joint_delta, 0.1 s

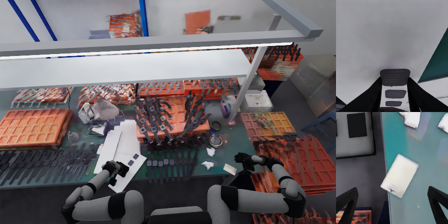R joints 0 102 -20 -93 29 -30 -62, 331 -437 102, 4 49 -87, 100 -8 0, 89. L joints -29 72 -53 -103 -132 -33 11, 387 317 18, 32 -19 -93, 56 83 2, 32. Camera -47 31 1179, 63 -3 -78, -6 -100 -1

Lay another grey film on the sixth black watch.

L486516500477514485497494
